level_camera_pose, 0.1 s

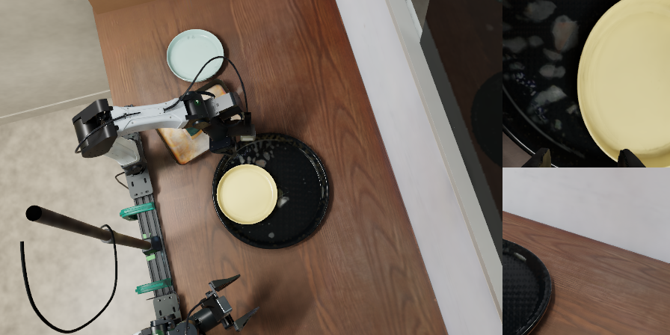R -15 1263 -63, 85 4 53, 53 -19 -83, 91. L -55 1337 340, 39 87 -30, 4 -34 -94, 33. Camera 1458, 0 98 21, 100 0 0
R496816234585504553553481417091 L486834335539587470504466406033

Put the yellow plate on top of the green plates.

R496816234585504553552481417091 L489839334540587470504466406034
